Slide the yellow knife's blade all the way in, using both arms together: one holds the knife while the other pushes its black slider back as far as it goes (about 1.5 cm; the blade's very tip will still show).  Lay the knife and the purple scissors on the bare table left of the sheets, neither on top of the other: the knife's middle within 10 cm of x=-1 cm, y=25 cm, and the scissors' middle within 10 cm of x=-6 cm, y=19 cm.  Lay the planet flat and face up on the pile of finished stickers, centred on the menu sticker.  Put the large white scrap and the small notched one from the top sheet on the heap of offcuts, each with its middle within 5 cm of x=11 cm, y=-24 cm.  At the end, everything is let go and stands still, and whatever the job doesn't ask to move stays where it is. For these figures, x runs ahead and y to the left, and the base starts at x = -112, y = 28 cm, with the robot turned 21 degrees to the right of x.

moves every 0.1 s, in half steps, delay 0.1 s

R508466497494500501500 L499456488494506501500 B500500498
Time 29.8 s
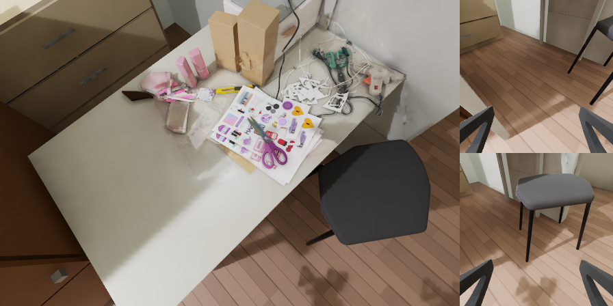C568 R575719180512534593599499488099e571719059 L461720193511536592599500488099e434719076

R519436490488500501500 L495414476486512504500
R524392495496500500500 L487364479495514507500
R535384494498502496500 L480352486499512506500
R533392492498502498500 L484356486499512506500
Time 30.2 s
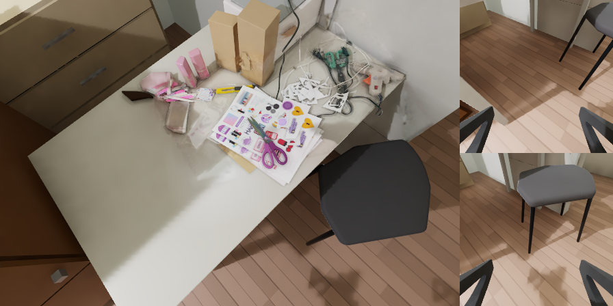C568 R577707177509545589599500489099e574718064 L462705186520551584597499477099e430717082

R531398490496502499500 L487364479497512506500
R533400490496502499500 L487364479497512506500
R533398490496502499500 L491366479497512504500
R537406487494504497500 L500382482497514506500e339384629
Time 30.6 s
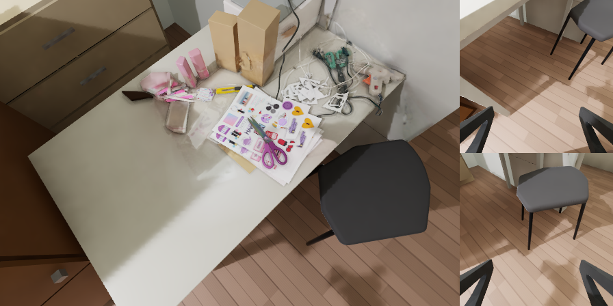C568 R580690175508553584599501490099e581716074 L462682181528560575594498467099e417708100

R537410489496502499500 L506400483495516509500e271304637
R538420485492502499500 L501444476490526530500
R542426485490504499500e667402527 L506454481496526529500
R540428485488502500500e751320504 L524472481487524512500e449384555
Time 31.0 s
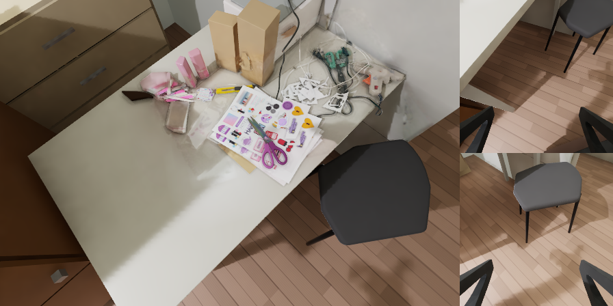C568 R585675174504559581599510488099e598703084 L464667178535566567589499454099e391680121

R545442476477496481500 L512470482488524518500e450376549
R540446479478498487500 L499458492492518519500
R526456481479498497500e595334502 L511464489490520515500
R538460479479500495500 L513470488488520514500e484400532
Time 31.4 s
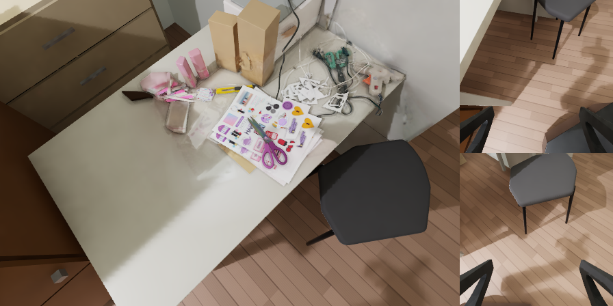C568 R592666169505572570599504489099e632669085 L470660173541576551578501437099e385660130

R548456478479500493500 L501468496490516517500e483394526
R544464478478502499500e537384475 L500468498488514518500
R558464481477508497500 L508468497486516516500
R560462480477508497500 L510470497486516514500e503412520
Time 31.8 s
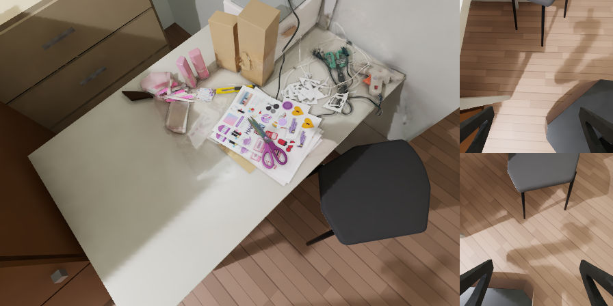C568 R599657164504581558600501491099e641646082 L474654169540584537566502425099e384643137

R554466483478506501500 L508466501490516513500
R558464481480506499500 L504468499488514516500
R560466480478508501500 L508470497486514514500e509416511
R545478488488508500500 L501476506495506509500
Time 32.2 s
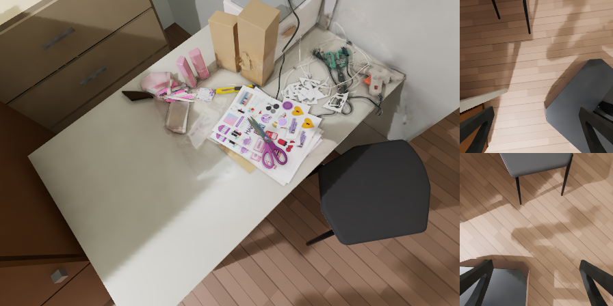C568 R605651161502590544600501493099e643630078 L476648166535591522553500415099e385629140

R532492498496510499500 L496492513
R514512496496504501500 L495508507
R512506498 L497508504
R512500496 L497508504
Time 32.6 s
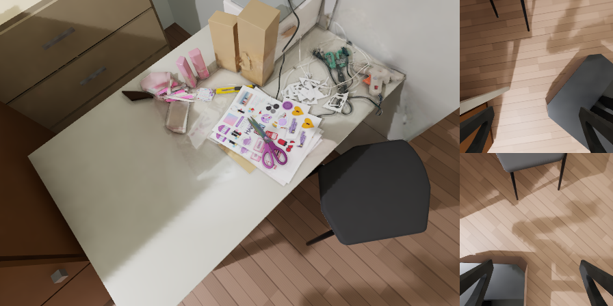C568 R608650161504590543600500491099e643625076 L476646167535591523553501415099e386624140

R512500496 L497508504
R510500497 L496506502
R506500499 L498504500
L498504500
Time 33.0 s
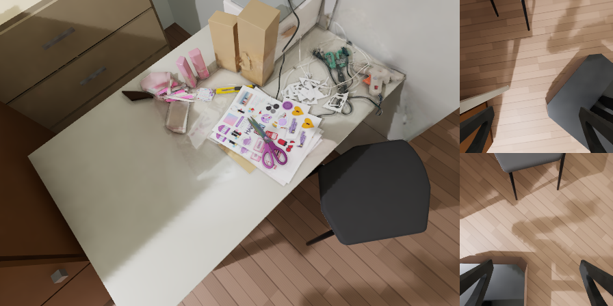C568 R609650160504590543599500489099e643624075 L476646167534591523554501416099e386624141

hold
B504498504
B509496509
B513494512
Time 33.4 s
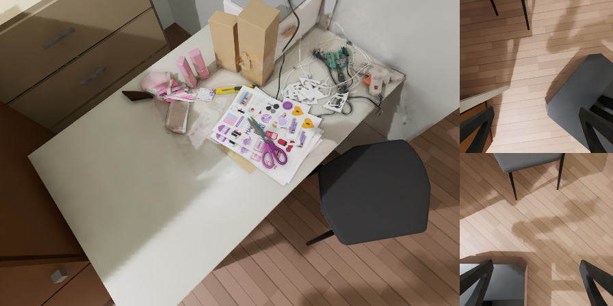C568 R609650161504590543599500489099e644624076 L476647167534591523554501416099e386624141

B517492514
B519492515
B519491515
B519491515
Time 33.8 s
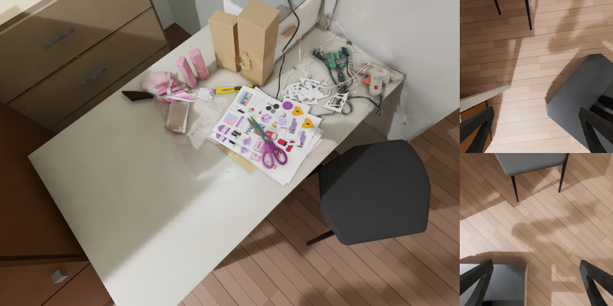C568 R608650168503590543600500492099e645624083 L474647170533591524557501418099e385624141

B519491516
B519491515
B519491515
B519491515
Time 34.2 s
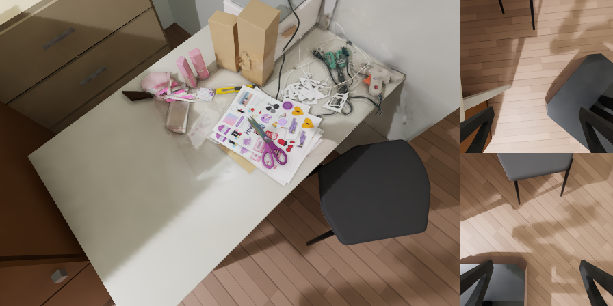C568 R607650175502590543600500495099e646624092 L473647174533591525559501419099e385624142

B519491515
B519491515
B519491515
B519491515
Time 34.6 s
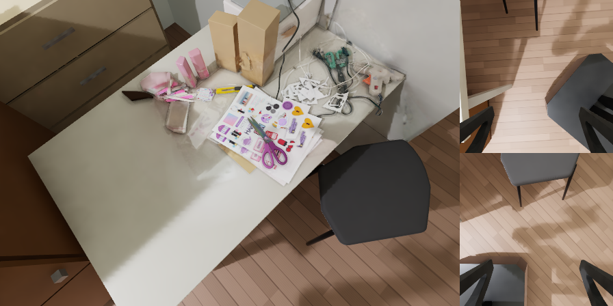C568 R605650183501590543600500498099e647624101 L472647178532591526561501421099e384624142

B519491515
B519491515
B519491515
B518491515
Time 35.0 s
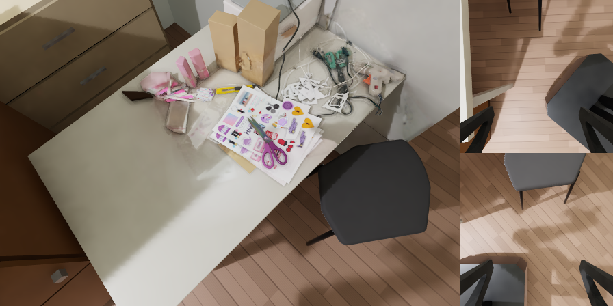C568 R604650190499590543600500501099e648624110 L470647181531591527564501423099e384624143

B518491515
B518491516
B519491516
B519491515
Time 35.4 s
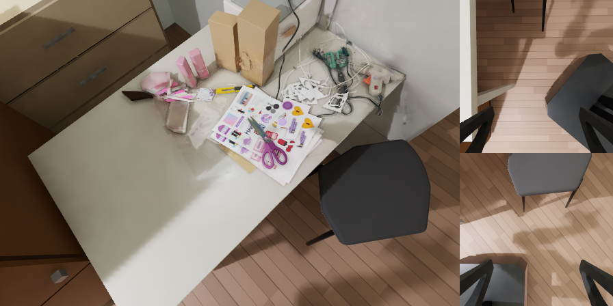C568 R602650198498590543600500504099e648624118 L469647184530591528566501425099e384624144

B519491515
B519491515
B519491515
B519491515
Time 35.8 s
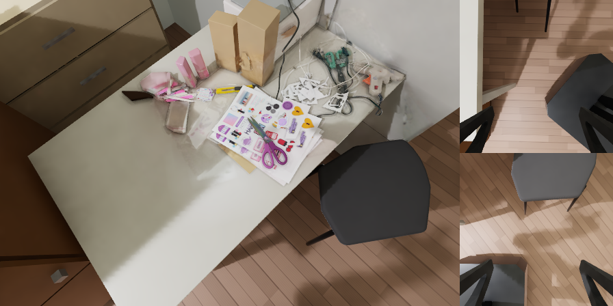C568 R600650205497590543600500507099e648624127 L467647188529591528568501427099e383624145

B519491515
B518491515
B518491515
B518491515
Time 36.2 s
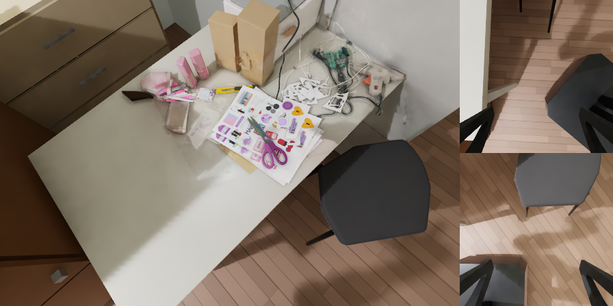C568 R597650212495590543599500510099e648624136 L465647191529591529571501429099e383624146

B518491515
B519491515
B519491515
B519491515
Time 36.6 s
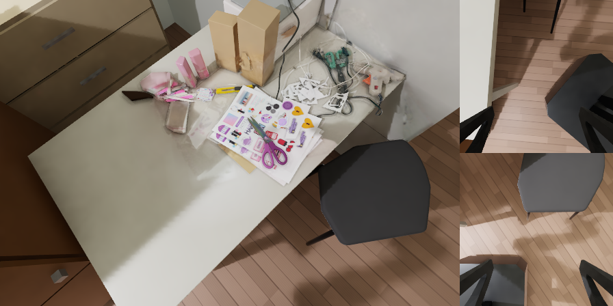C568 R595650219494590542599500513099e648624145 L463647194528591530573501431099e382624146

B519490515
B519490515
B518490515
B518491515
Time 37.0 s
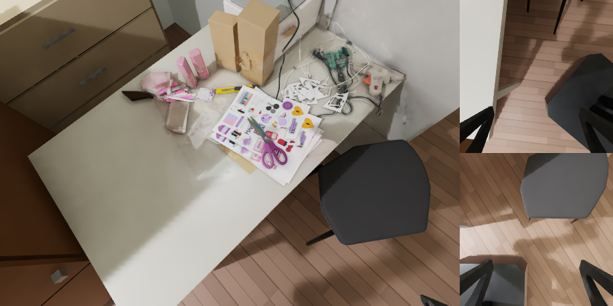C568 R592650227493590542599500516099e648624153 L462647197527591531575501433099e382624147

B518491515
B518491515
B519491516
B519491516
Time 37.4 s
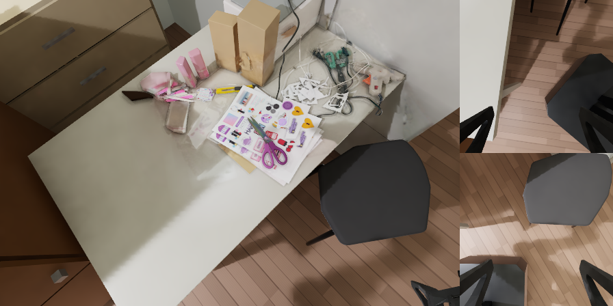C568 R589650233492590542598500519099e647624162 L459647200526591532577501436099e381624148

B519491515
B519491515
B518491515
B518491515
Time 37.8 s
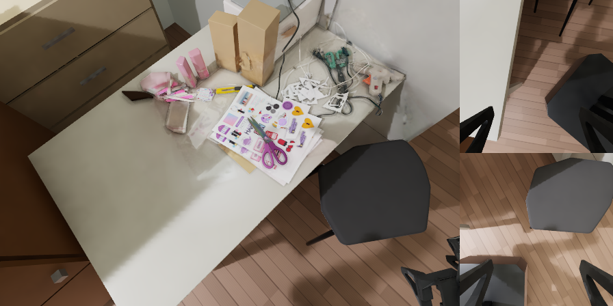C568 R586650240490590542598500522099e646624171 L457647203525591533579501438099e380624148

B518491515
B518490515
B518490515
B519490515
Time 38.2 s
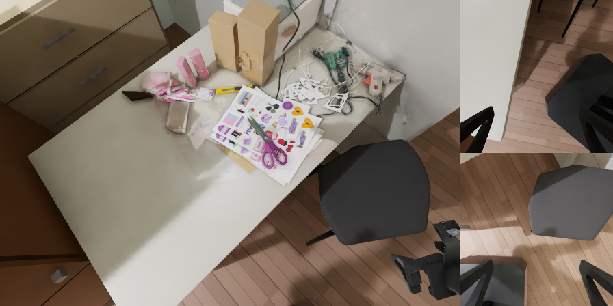C568 R582650247489590541597500525099e644624179 L455647206524591533580501440099e380624149

B519491515
B519491515
B518491515
B518491515
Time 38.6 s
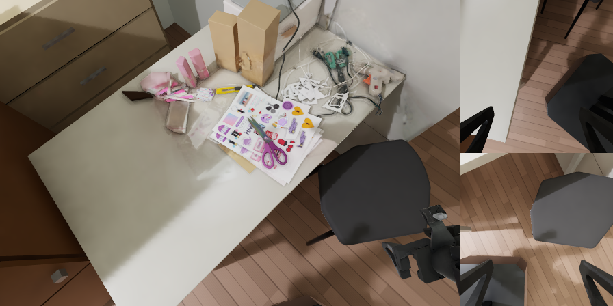C568 R579650254488590541596500528099e643624188 L453647209523591534582501443099e379624150

B518491516
B518491515
B518491515
B518491515
